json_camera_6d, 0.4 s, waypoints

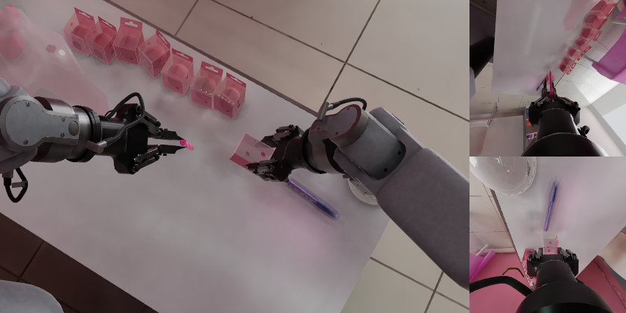R 33 -1 1103, -52 4 85, -45 84 -31, 42. L -76 -18 917, 62 5 78, 3 -100 4, 7. Camera 1112, 0 -31 -95
{"right": {"position": [0.033, -0.001, 1.103], "rotation": [0.727, 0.549, 0.413, -0.452, 0.835, -0.313], "gripper": 0.042}, "left": {"position": [-0.076, -0.018, 0.917], "rotation": [-0.783, -0.004, 0.622, 0.033, -0.999, 0.036], "gripper": 0.007}}

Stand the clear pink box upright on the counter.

{"right": {"position": [0.031, -0.007, 1.077], "rotation": [0.327, 0.902, 0.283, -0.769, 0.428, -0.475], "gripper": 0.039}, "left": {"position": [-0.076, -0.018, 0.918], "rotation": [-0.784, -0.005, 0.621, 0.034, -0.999, 0.035], "gripper": 0.000}}
